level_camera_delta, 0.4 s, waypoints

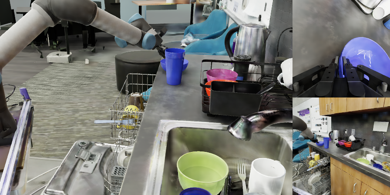R 134 416 1438, 67 70 -24, 11 -41 -90, 7. Camera 1146, 0 40 92, 100 0 0

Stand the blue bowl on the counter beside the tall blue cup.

R500505498499500500493
